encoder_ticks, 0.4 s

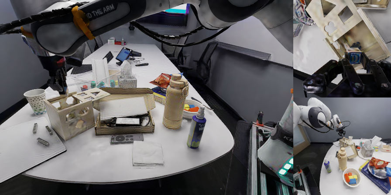R joints 22 53 9 -57 -29 117 -9, 764 303 201, 28 -20 -94, -67 66 -34, 28. Camera 195 554 443, 50 -74 -45, -82 -57 5
2294,2651,2147,1401,1720,3382,1950,28

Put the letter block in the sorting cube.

2286,2693,2148,1434,1722,3398,1939,1
